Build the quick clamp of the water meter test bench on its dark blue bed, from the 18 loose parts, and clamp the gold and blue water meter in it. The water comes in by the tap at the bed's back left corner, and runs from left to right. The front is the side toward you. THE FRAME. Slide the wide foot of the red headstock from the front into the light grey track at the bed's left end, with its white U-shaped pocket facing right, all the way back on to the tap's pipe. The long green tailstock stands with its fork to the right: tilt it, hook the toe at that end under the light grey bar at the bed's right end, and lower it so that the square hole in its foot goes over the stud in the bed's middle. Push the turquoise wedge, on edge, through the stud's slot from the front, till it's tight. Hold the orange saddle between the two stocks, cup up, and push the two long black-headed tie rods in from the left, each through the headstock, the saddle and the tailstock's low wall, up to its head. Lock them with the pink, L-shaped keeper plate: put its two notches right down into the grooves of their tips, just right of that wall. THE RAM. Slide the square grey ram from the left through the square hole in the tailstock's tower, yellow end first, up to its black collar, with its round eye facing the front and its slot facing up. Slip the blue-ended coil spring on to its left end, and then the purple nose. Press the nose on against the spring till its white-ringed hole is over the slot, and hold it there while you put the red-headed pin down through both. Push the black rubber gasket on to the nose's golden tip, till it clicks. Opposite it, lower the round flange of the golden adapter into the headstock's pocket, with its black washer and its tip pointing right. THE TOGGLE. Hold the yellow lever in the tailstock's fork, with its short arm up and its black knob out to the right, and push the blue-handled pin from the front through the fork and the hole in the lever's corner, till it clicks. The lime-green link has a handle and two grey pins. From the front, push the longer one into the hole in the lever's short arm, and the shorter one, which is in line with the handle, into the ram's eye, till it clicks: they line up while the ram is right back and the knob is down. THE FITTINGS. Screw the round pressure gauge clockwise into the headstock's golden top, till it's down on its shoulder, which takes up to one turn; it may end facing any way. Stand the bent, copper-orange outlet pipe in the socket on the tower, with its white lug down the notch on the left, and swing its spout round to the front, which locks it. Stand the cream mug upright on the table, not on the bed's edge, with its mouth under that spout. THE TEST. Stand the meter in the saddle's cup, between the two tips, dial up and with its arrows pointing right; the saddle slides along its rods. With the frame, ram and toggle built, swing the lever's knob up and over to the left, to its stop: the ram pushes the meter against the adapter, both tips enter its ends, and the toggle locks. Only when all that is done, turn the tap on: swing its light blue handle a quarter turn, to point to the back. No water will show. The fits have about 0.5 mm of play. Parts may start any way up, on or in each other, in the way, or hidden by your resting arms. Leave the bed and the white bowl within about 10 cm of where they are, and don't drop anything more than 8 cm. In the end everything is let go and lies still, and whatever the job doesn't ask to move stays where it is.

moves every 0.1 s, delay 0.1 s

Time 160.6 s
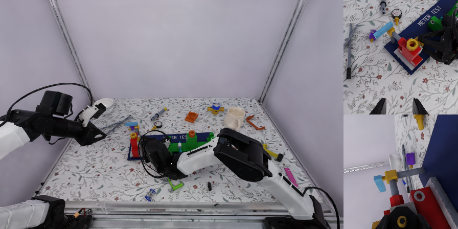C539 R465641378448521583503597477029 L432613360544574550575500434030

R503507496498500496490
R501507496498500496490
R500507496498500496490
R500506499499500496490
R500505503499500496490
R501505505499500497490
R501505505499500497490
R503505505499500497490
R505506505499501496490
R504506502499500496490
R502506500499500497490
R501506499499500497490
R501506499499500497490
R501506499499500497490
R502506499499500497490
R501506499499500497490
R501506499499500497490
R502506499499500497490
R501506499499500497490
R501505499499500497490
R501505499499500497490
R501504499
R501504500
R501504500
R501504500
R501503500
R501504500
R501503500
R501504500
R501504500
R501503500
R500500499500500500490 L491505509499502502500
R498496499500500502490 L482510518498504505500
R498496499500500502530 L483509517498503504500
R499497499500500502530 L490503511500504503500
R499497499500500502528 L499496501503504501500
